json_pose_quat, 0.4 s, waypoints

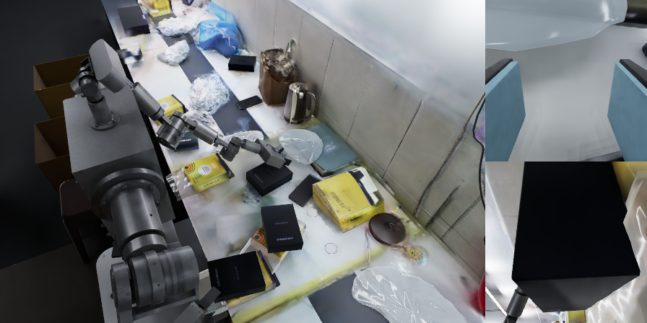R 119 -317 88, 90 44 -7, -6 -3 -100, 81. L 646 136 53, 79 -16 -60, -5 -98 19, 40. Camera 57 -671 1106, 28 61 -74, 91 -42 -1
{"right": {"position": [0.119, -0.317, 0.088], "rotation": [0.578, -0.620, 0.387, -0.362], "gripper": 0.081}, "left": {"position": [0.646, 0.136, 0.053], "rotation": [0.098, 0.893, 0.019, 0.438], "gripper": 0.040}}

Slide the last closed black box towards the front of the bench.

{"right": {"position": [0.078, -0.292, 0.082], "rotation": [0.579, -0.620, 0.386, -0.362], "gripper": 0.082}, "left": {"position": [0.620, 0.128, 0.053], "rotation": [0.107, 0.902, 0.021, 0.418]}}
